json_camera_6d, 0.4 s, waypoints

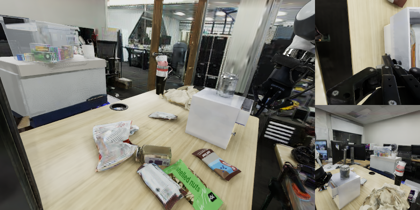R 348 30 529, -45 86 24, -74 -51 44, 0. Camera 334, 10 -92 -39
{"arm": {"position": [0.348, 0.030, 0.529], "rotation": [-0.500, -0.019, -0.866, -0.738, -0.514, 0.437], "gripper": 0.000}}

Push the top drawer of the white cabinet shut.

{"arm": {"position": [0.319, 0.022, 0.550], "rotation": [-0.505, -0.012, -0.863, -0.709, -0.564, 0.423], "gripper": 0.000}}
